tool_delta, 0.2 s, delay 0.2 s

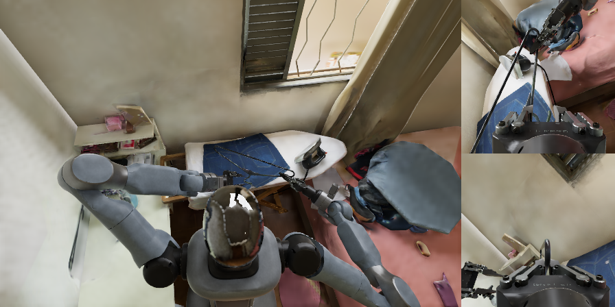R 236 1015 558, -79 0 62, 45 69 57, 7. L 59 1004 519, 70 61 36, 3 49 -87, 34. Camera 1485, 0 83 55, 100 0 0

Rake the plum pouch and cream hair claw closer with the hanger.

R591545388465515453493 L500500500500500500501
